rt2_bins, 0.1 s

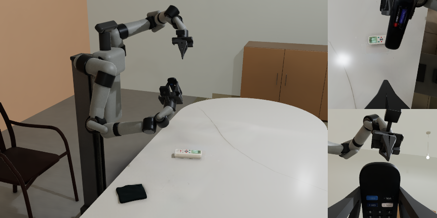R 403 -124 357, -13 73 67, 99 5 14, 42. L 401 25 458, 17 -52 -84, -98 -20 -7, 0. Camera 918 -1652 822, -32 88 -34, 94 34 0

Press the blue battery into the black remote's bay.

0 128 130 123 118 124 125 175 128 133 128 128 128 125 255
